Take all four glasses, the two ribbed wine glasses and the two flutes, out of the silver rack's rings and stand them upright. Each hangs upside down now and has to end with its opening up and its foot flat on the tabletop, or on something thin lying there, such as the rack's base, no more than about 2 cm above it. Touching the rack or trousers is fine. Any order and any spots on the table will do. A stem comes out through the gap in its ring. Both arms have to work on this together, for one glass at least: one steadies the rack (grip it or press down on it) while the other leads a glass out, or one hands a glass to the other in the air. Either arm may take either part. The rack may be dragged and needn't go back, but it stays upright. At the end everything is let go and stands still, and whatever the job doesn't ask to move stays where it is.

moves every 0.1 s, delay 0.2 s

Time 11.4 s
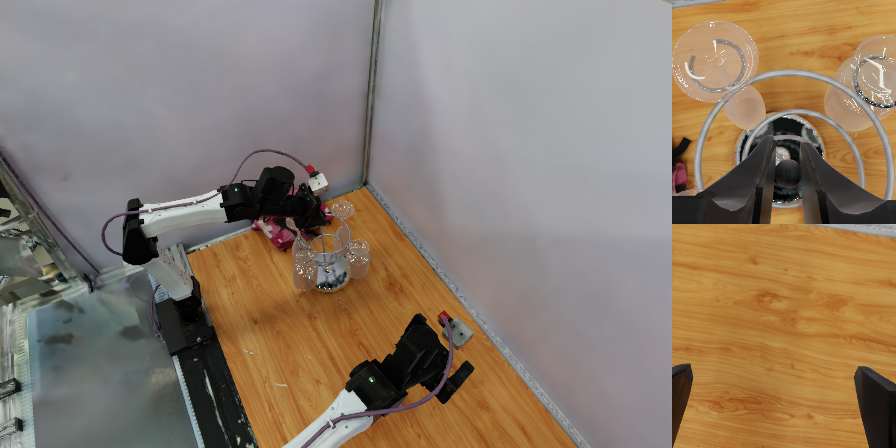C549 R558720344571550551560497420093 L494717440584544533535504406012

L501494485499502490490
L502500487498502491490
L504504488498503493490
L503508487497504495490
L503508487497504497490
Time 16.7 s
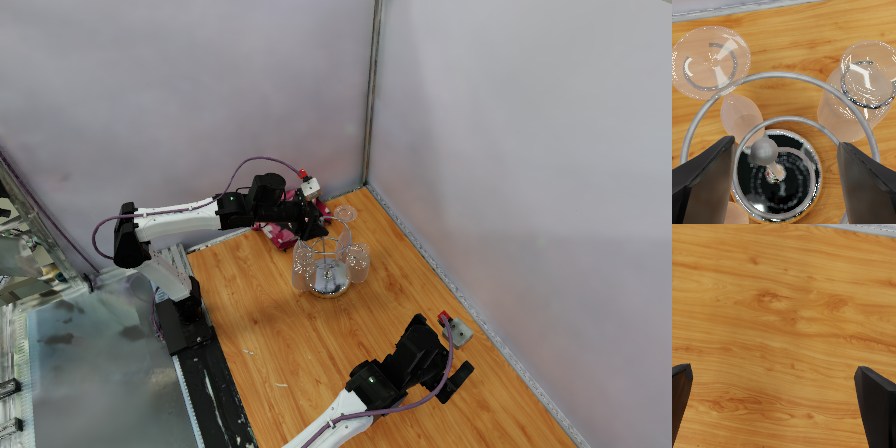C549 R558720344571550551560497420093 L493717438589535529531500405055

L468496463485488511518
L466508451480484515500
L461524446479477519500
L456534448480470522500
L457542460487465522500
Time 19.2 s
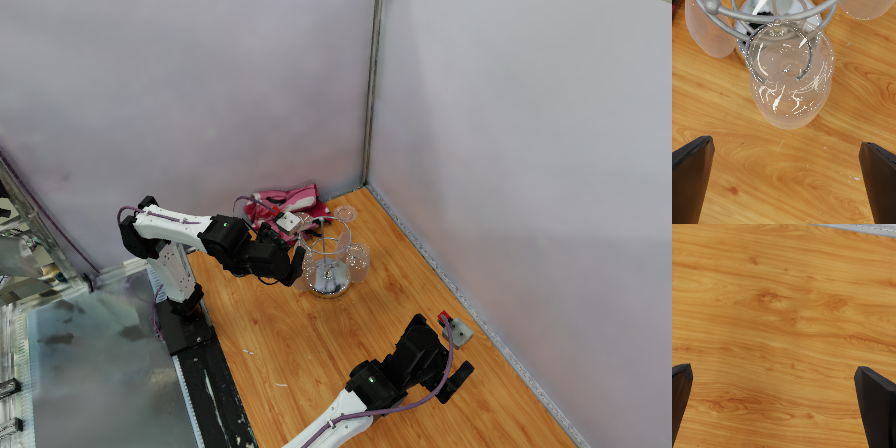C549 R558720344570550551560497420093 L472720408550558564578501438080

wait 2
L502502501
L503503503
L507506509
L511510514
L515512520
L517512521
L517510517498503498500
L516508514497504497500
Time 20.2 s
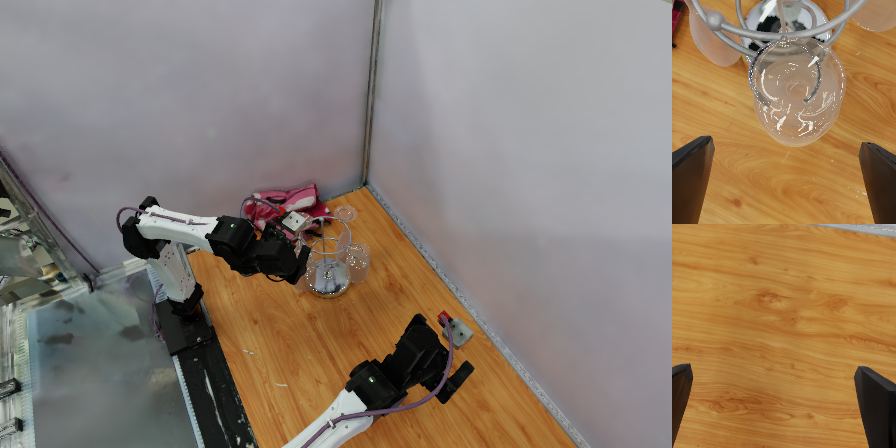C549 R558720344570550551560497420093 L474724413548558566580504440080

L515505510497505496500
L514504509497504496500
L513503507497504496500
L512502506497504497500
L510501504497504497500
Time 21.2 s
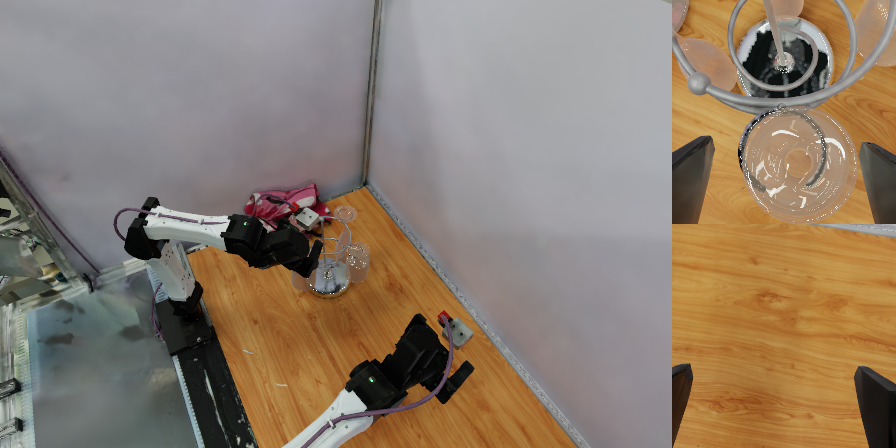C549 R558720344570550551560497420093 L480730421549558566579503439080

L502499499498502498500
L501497500498502498500
L501497500
L500497500
hold
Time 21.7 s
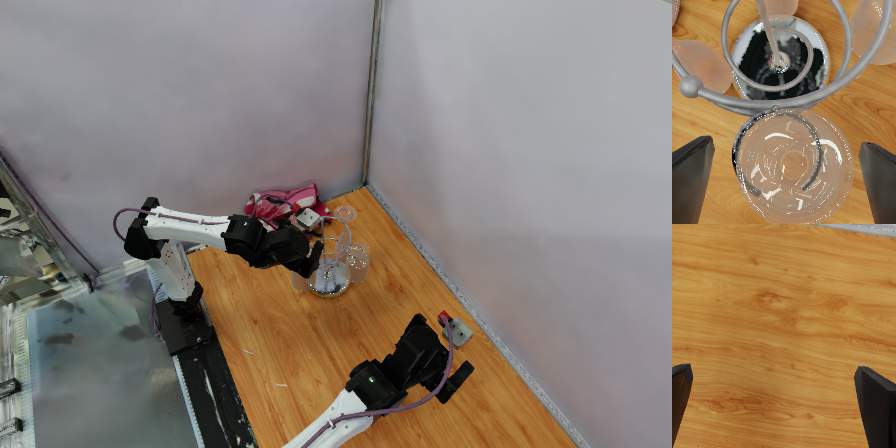C549 R558720344570550551560497420093 L481730420550558564578502437080

hold
hold
hold
hold
L500501500500499501460
L500501500500499501460
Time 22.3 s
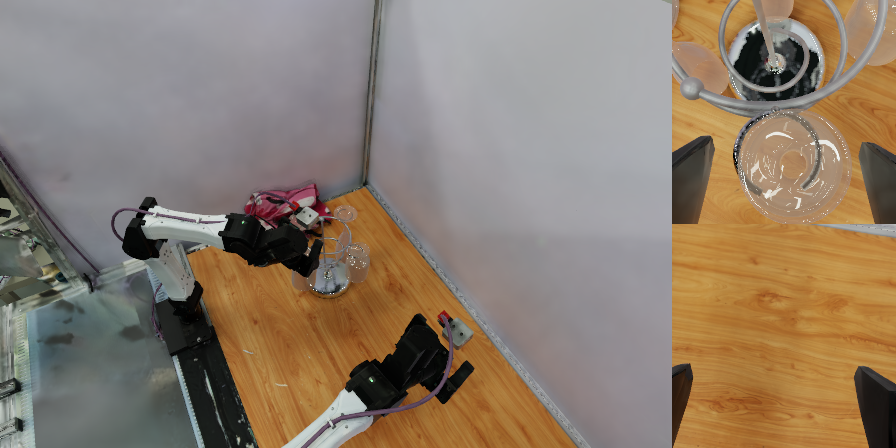C549 R558720344570550551560497420093 L481730420552558563577500437080

L500501500500500501460
L500501500500499500460
L500501500500499500460
L500501500500499500460
L499498500
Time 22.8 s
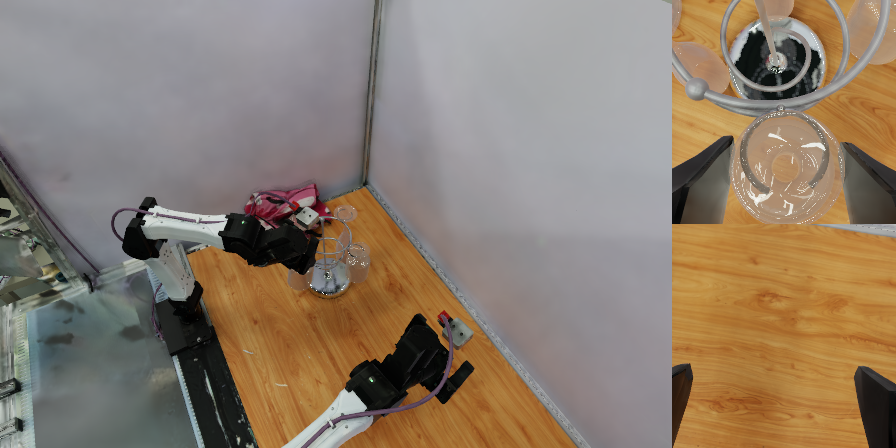C549 R558720344570550551560497420093 L481730420552558563577501436056

L499496501
L498493501
L497491501
L497491501
L498491501
L500492501
L501492501
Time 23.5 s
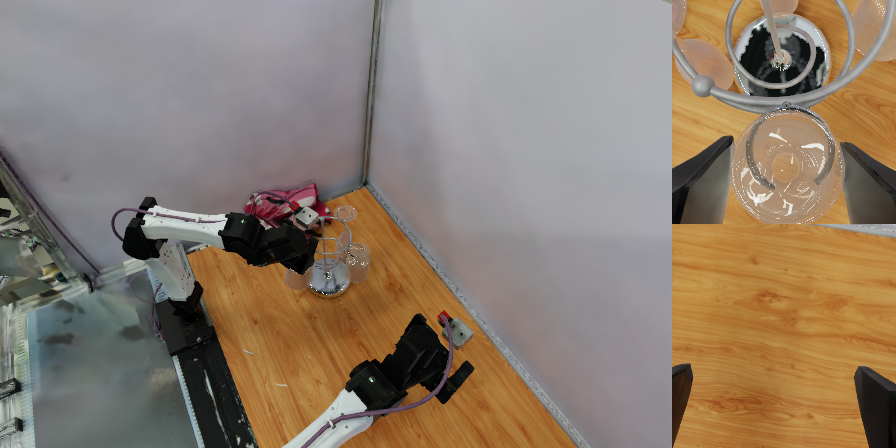C549 R558720344570550551560497420093 L480729420550559563577502436056

L501492501
L501492501
L502492501
L502494501
L501496501
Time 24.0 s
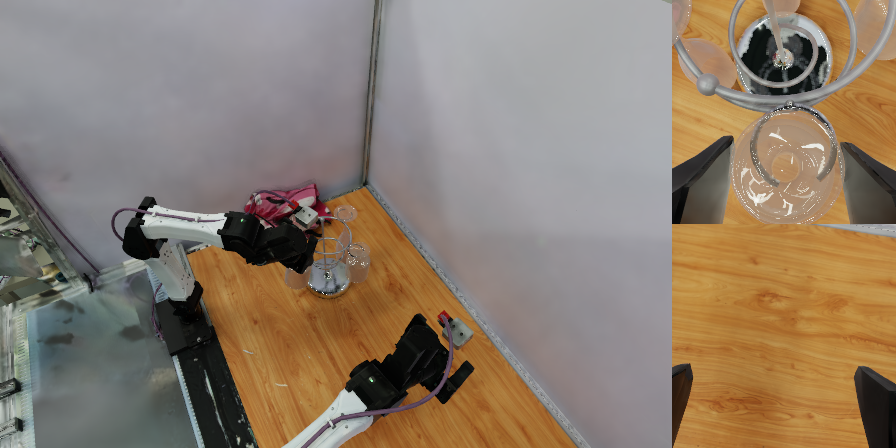C549 R558720344570550551560497420093 L480729421550559563577502437056

L501498501
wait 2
L501499500
L501499499
L500499496
L499499493
L496499488
L492499485
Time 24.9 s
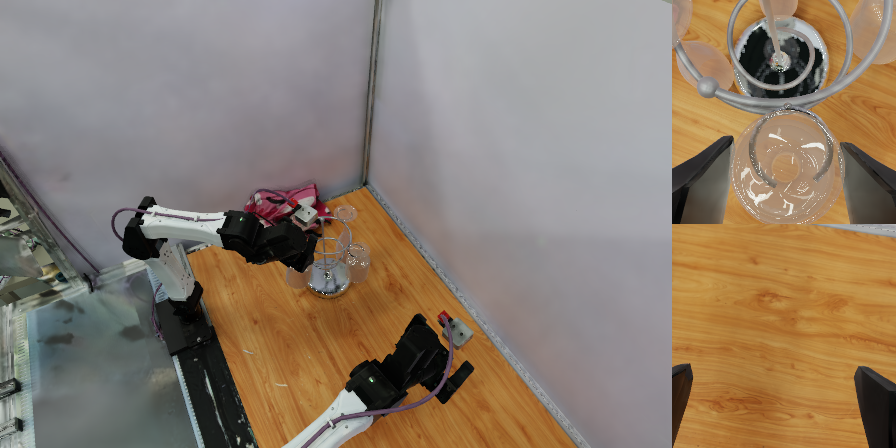C549 R558720344570550551560497420093 L480728421551559563578500437056

L489500482
L486500483
L487499488
L489498492
L491497497
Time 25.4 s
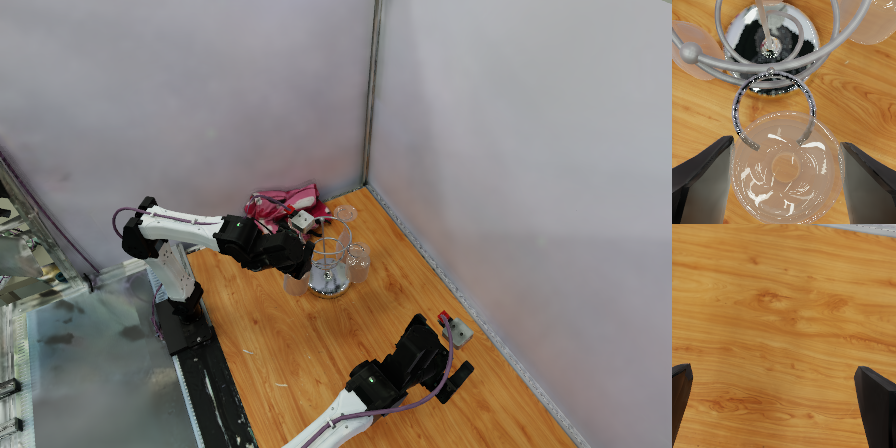C549 R558720344570550551560497420093 L478728414551559562577500436056

L493497500
L494497500
L495497500
L495497500
L496497500
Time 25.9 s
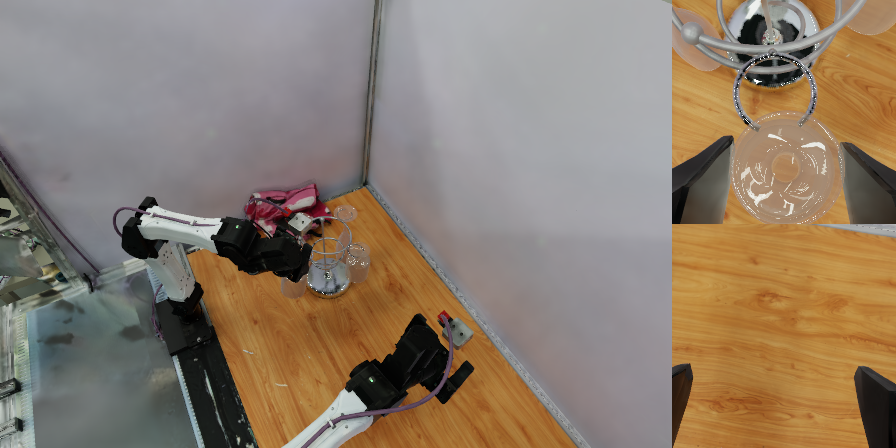C549 R558720344570550551560497420093 L477728413551559563578499438056

L496497500
L497498500
L497498501
hold
hold
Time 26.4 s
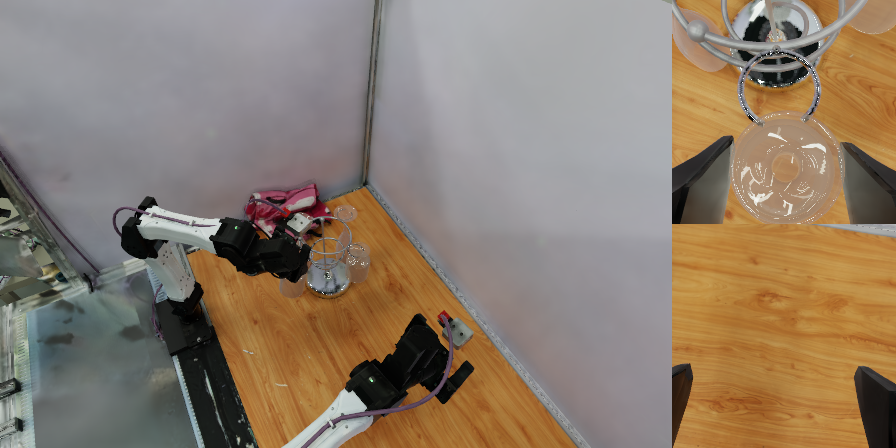C549 R558720344570550551560497420093 L476728413550558564578501437056

hold
L501502499
L501502499
L501502499
hold
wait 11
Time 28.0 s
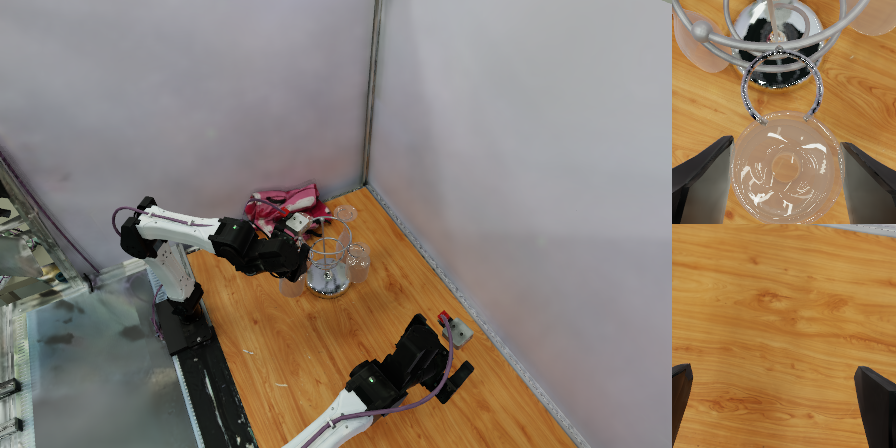C549 R558720344570550551560497420093 L476727413551558564578501438056

hold
R499500499501500501500 L499500499
R499500498503501501500 L498500498
R495500494508502504500 L499500492498501498490
R491499490513504507500 L500501488496501497490
R485493482522506511500 L505501481490502493490
R482483477529507512500 L510501476485503489490
R475475475535507513500 L520498471479504484490
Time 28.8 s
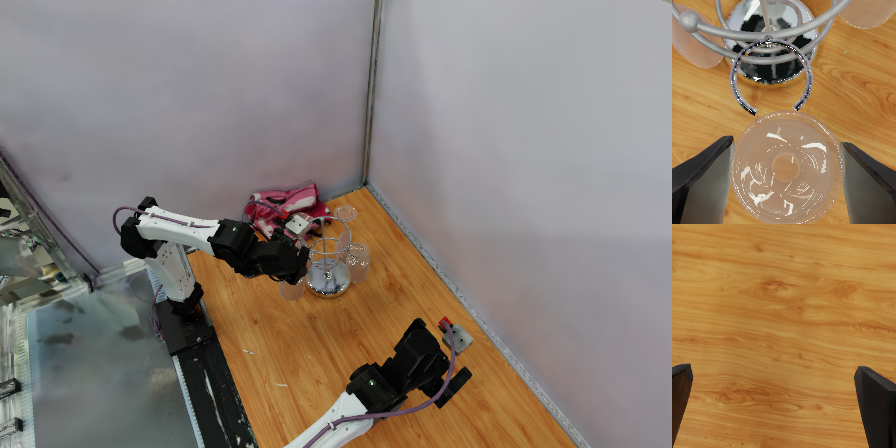C549 R556724342568553551558504418093 L476727411552558562577499437056

R469473477538507514500 L529494467473506479490
R462472482540505515500 L537487466470507474490
R457471486541503516500 L542481466467508471490
R454470493541501516500 L546472467467508469490
R452469497541500515500 L549464469466508467490
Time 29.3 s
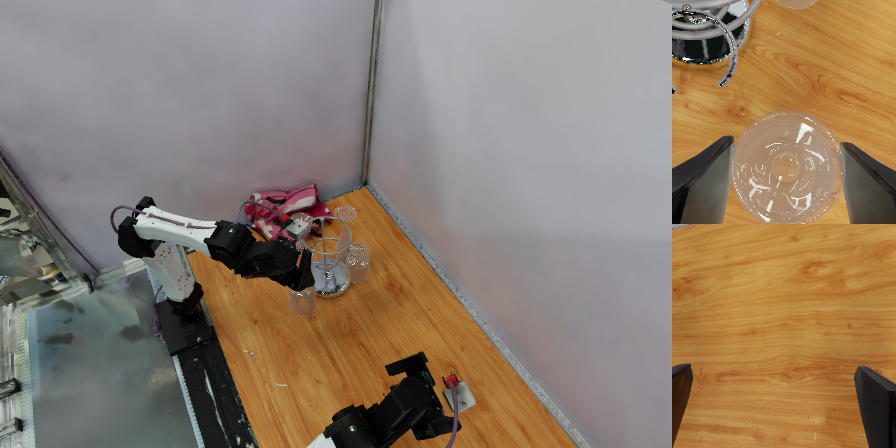C549 R546720329567544559542543420093 L483727402564561547572473436056

R452470505541498515500 L550457469466509465490
R453471509540497515500 L550453469466511464490
R460471517539496516500 L548449470466512464490
R466472523538496517500 L547444469466513463490
R475476530537496519500 L546446466465515464490
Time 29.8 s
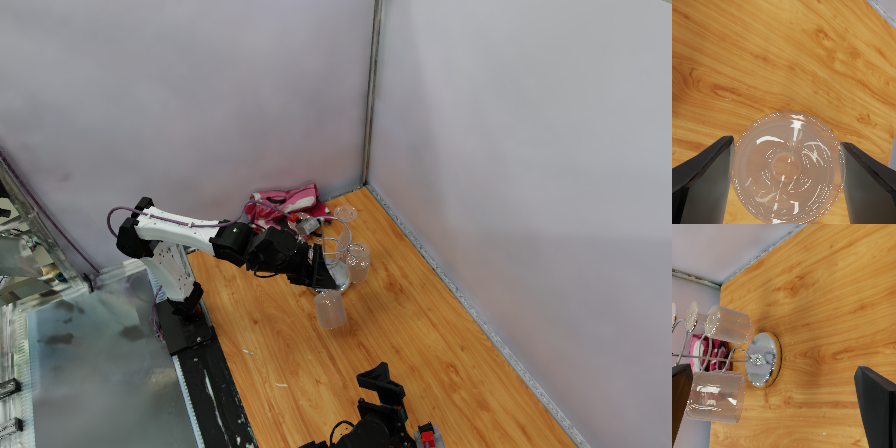C549 R527712327563524574526583451093 L499720393584549522553430451056

R481480534535496520500 L546451464465517465490
R491483529531498518500 L542461461465519468490
R498483524527500516500 L536465460466521470490
R504485516520502511500 L526465462470521473490
R506487510515503508500 L518463465473521475490
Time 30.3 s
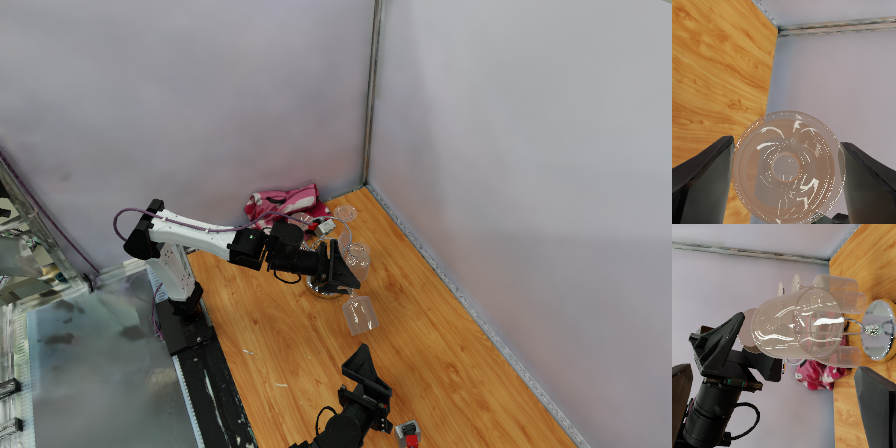C549 R518709338553511584507598483093 L514714384596529501528407475056

R504489504510503504500 L508462474480517478490
R504492501507502501500 L502464481485514480490
R504495501504502500500 L497468489490510484490
R503497501 L496472493493508486490
R503498501 L496476495495507489490
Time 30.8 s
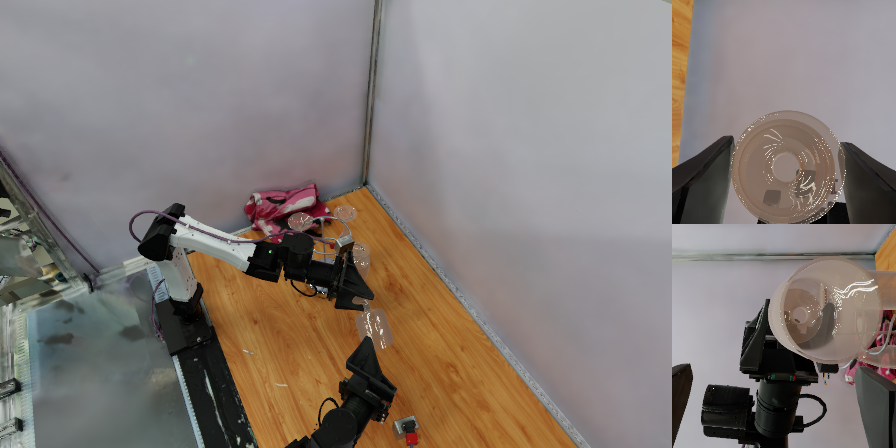C549 R518706341554505584497600496093 L521712375598513483512401495056

R502499501 L496480496497506490490
L496482497497505491490
L496482498497505491490
L497483498498505492490
L497484497498504492490
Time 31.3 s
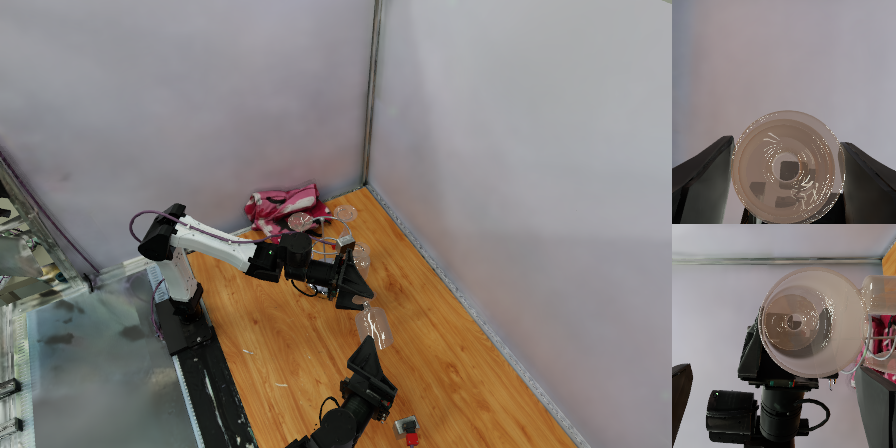C549 R519706341555502583498600498093 L521709374598508480508400498056

L497485497499503493490
L498489498499501495490
L499494499
L499497500
hold
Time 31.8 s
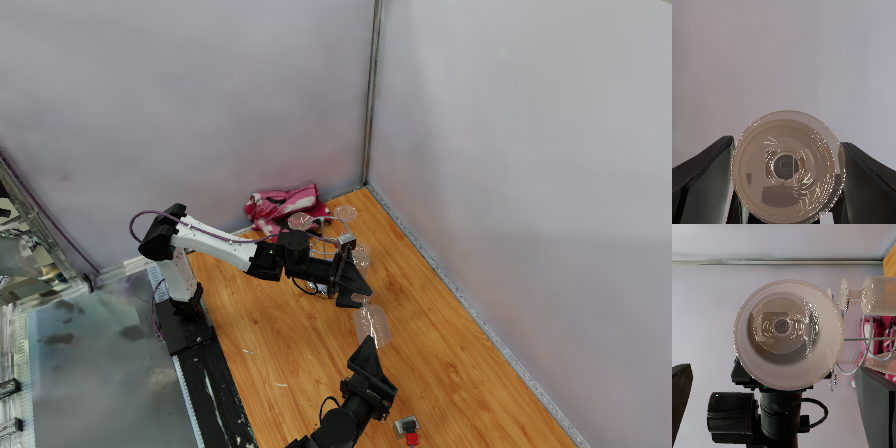C549 R519705341555502583498600499093 L520706373597502476502400500056

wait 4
R500501499
R499502499500501500500
R498503498502505501500
R497503497503508501500
R498498498505509500500
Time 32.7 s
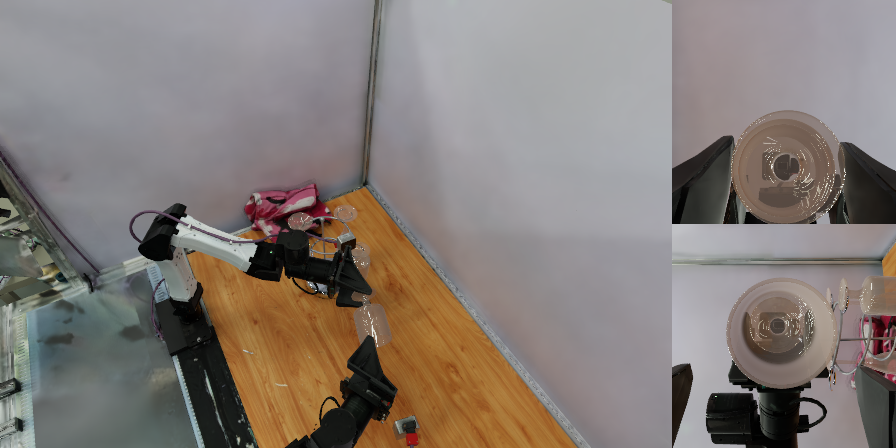C549 R519706342555503583497600498093 L521706374597501476501400500056

R502492499506511499500
R508489506506509499500
R511489513505508499500
R515490518504506499500
R515488521504505499500
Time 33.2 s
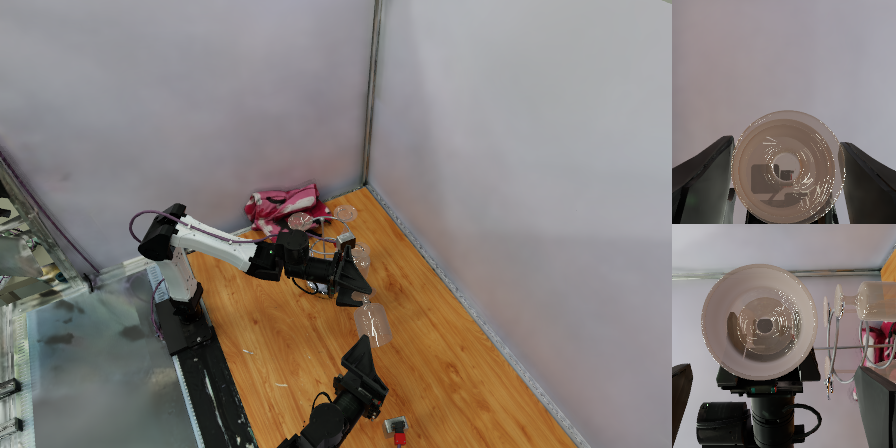C549 R517709344560503580496600500093 L520705374597501477501400500056

R514480522505504497500
R514477523505503497500 L500495498
R512476521505502497500 L500494497
R511478519504502497500 L499493497500502498490
R508478512504502497500 L500493497
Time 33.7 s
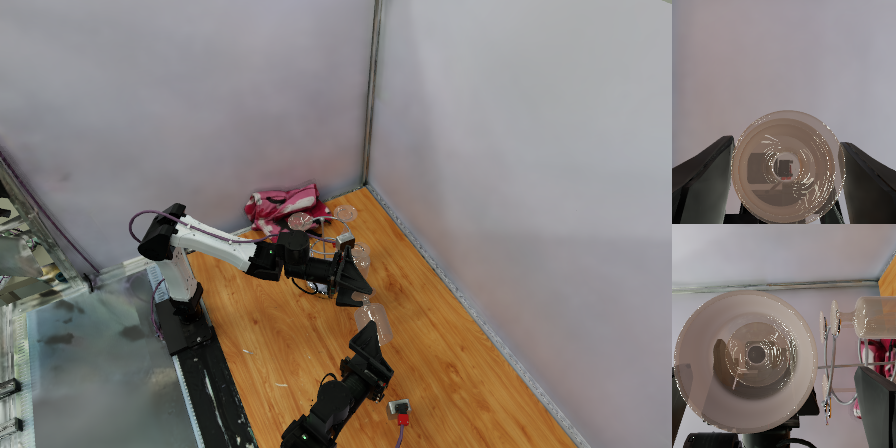C549 R521712354563505578494600499093 L521707375598503478503400500056

R506478508504502496500 L500493498
R505478503504502496500 L500493499
R504478501504502496500 L500493500
R503478501504501496500 L501494500
R502479501504501497500 L501494500
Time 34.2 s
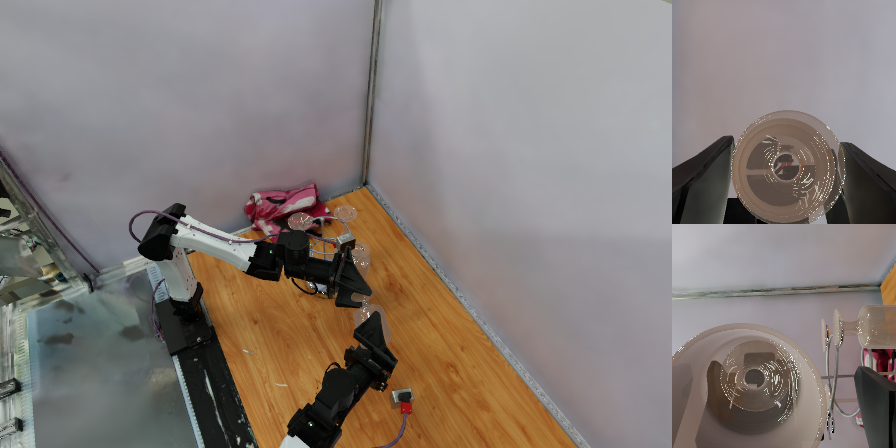C549 R523712358563505577494600499093 L520707374597503477503400500056

R502479501504501497460 L501494501
R502479501504501497460 L501495501
R502485500503500498460 L501495501
R501495500501500500460 L501498501
R500498500501500500460
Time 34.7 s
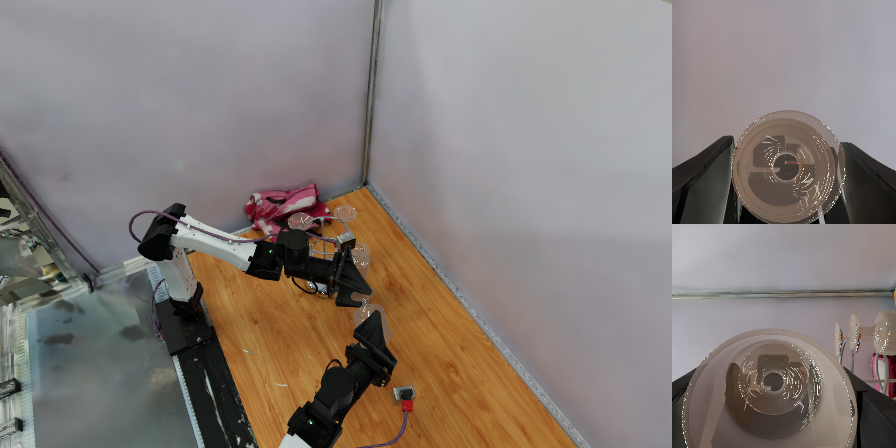C549 R524707358564500577497600502067 L520706374597502476502400500056

R500498500501500500460
R500498500
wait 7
L500500500500500500526
L500501500500500500526
L500501501500500500524
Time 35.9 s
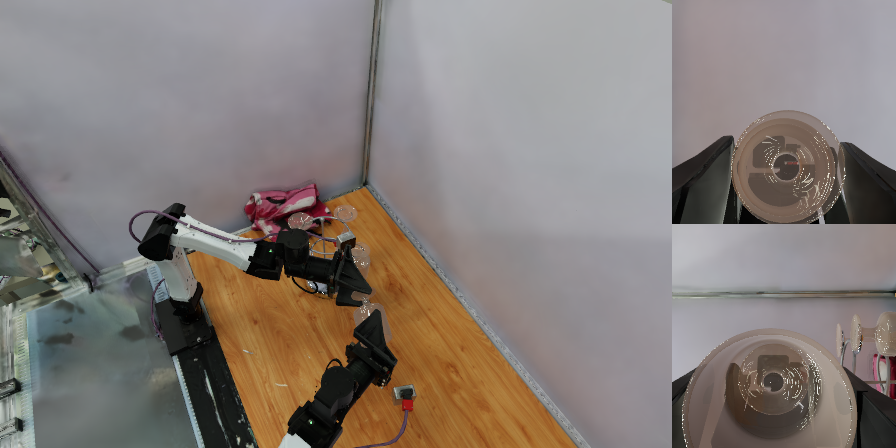C549 R524707358564500577497600502067 L520705374597502476502400500056

R500497499 L500510500501500503500
R499497499 L500512500501500504500
R499497499 L500512500501500504500
R499497499 L500512500501500504500
R500497497 L499511502501500504500
R501498495 L498511505501500504500
R504501488497500498490 L495511511503500504500
R506504483495499497490 L491510516505501504500
R514513477488500495490 L490511523512502504500
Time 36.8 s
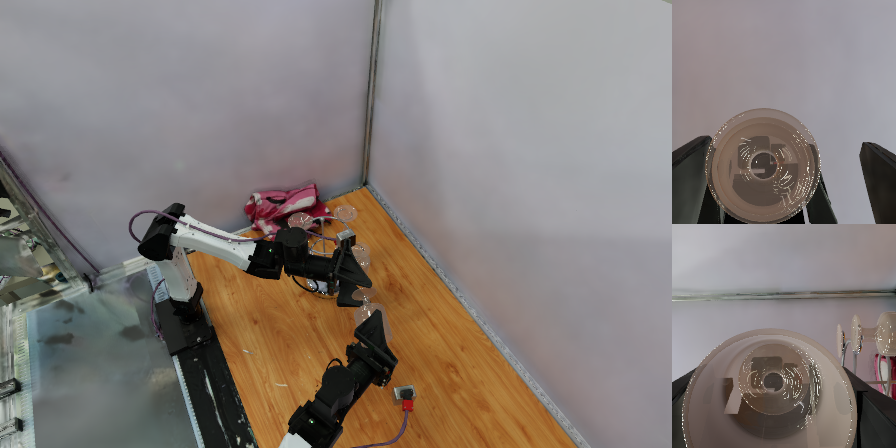C549 R524707358564500577496600503067 L520703374597498477498400501081

R519522476481499493490 L489511526519504504500
R524536481472498491490 L493514521528507505500
R525541487467495489490 L497517514535510507500
R528544493463492487490 L500516510539513508500
R531549494461491487490 L501520510542515508500
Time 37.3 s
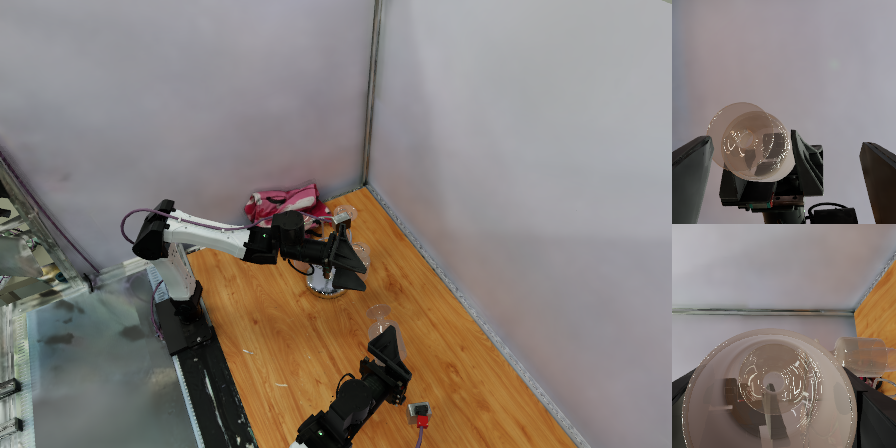C549 R533713350567509573501599487067 L518701384597502477499401487081

R532553492460490487490 L501531515542516511500
R532553489460489488490 L500542520542516514500
R533552486460488488490 L496547526541517515500
R534550485461488487490 L491545530541519514500
R535549483461487487490 L487544534539520514500
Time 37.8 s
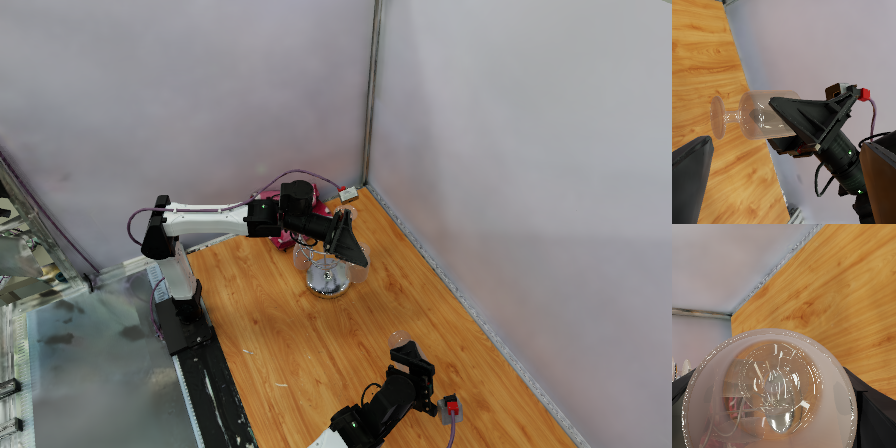C549 R547730347565533568515583446067 L519696392594514470495417444081

R536549482461487487490 L484544538538521514500
R538547480460488487490 L481548540536522515500
R539546478460488487490 L479552542535522515500
R538544476461489487490 L479556542534522516500
R537542475462489488490 L479558540533522517500
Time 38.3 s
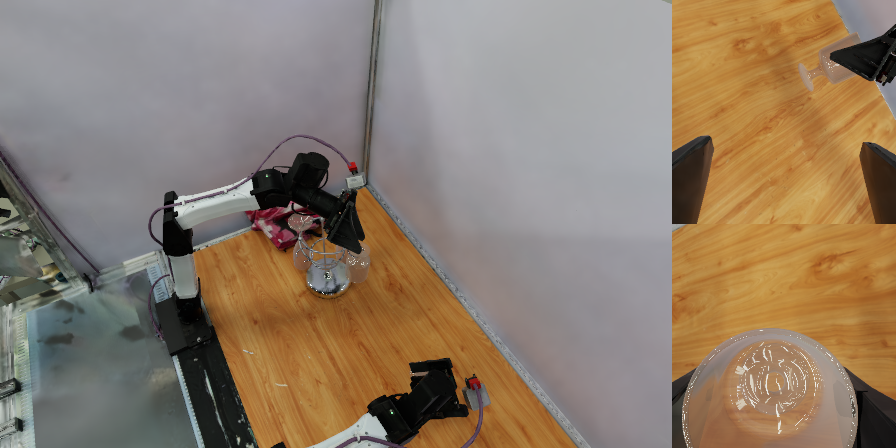C549 R562747343562553558533549419067 L517700409588535468488450414081

R532541476467491489490 L480558536532523517500
R527539478471492491490 L480557532531524517500
R518536481478494493490 L480552526527522516500
R515532485484496494490 L481546522523520515500
R511524489491497495490 L482537515516516513500
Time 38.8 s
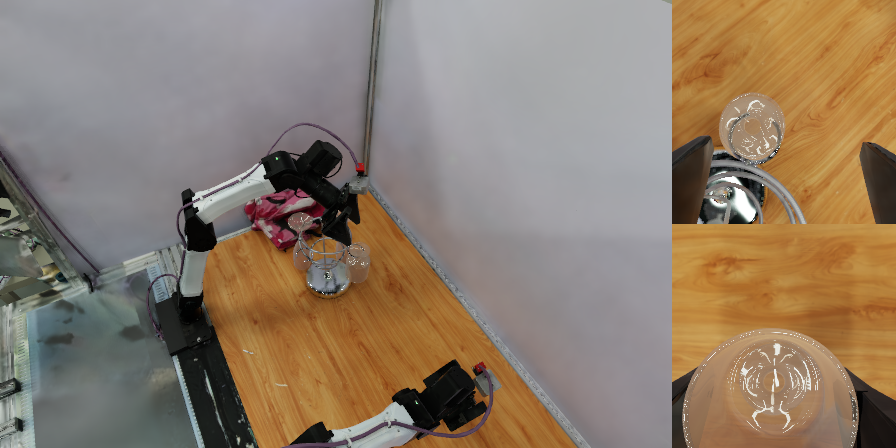C549 R573764338563565543547512413067 L513712425577557471473486405081

R509521492495498496490 L485530510510512511500
R505521492497499497490 L488525505505508510500
R501524491497500499490 L491522502502505509500
R498525490496500500490 L493520500500504508500
R498523490496500501490 L494520500499503508500
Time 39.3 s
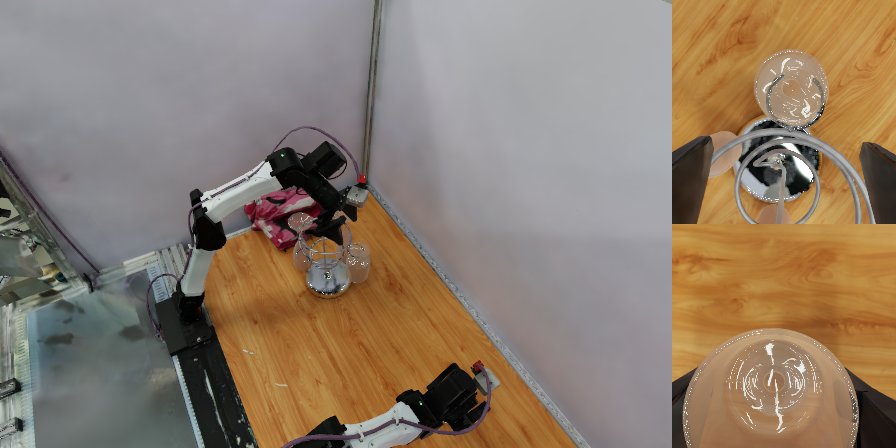C549 R577770338565564540551502414067 L510718430569567472461502408081

R498518490497500501490 L494520499498502508500
R498515491 L495519499498502507500
R497515490497500501490 L495517499498502507500
R497515490497500501490 L496513499498501505500
R496516490497500502490 L497508499499501503500
